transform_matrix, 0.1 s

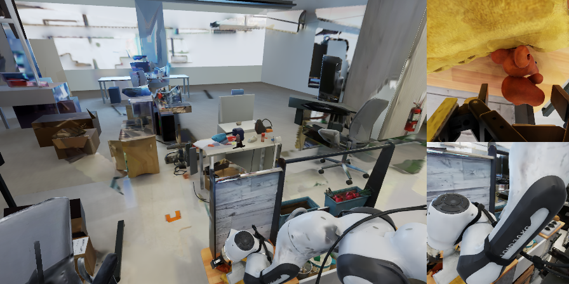R 638 454 44, 44 11 -89, -27 96 -1, 74. Camera 4 646 972, 89 -21 -41, -23 -97 0
matrix: -0.856 -0.270 0.440 0.638 -0.247 0.963 0.110 0.454 -0.454 -0.015 -0.891 0.044; gripper: 0.074

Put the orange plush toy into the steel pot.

matrix: -0.853 -0.286 0.436 0.645 -0.257 0.958 0.125 0.458 -0.454 -0.005 -0.891 0.035
